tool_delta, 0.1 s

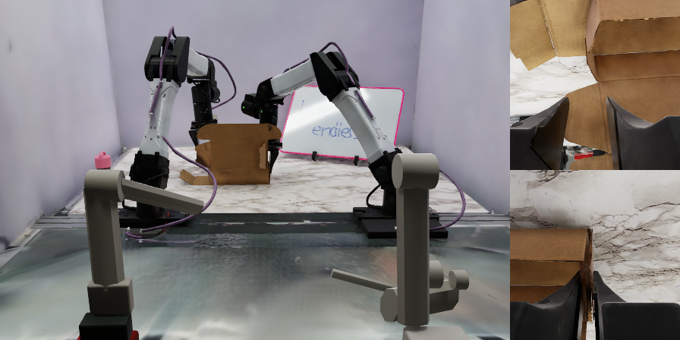R 40 422 1416, -2 98 19, 100 1 3, 8. L -151 356 1395, 9 99 -12, 100 -9 3, 40. Camera 461, 0 29 96, 100 0 0

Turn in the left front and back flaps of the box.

R499498505500500499492 L484513498514489497499
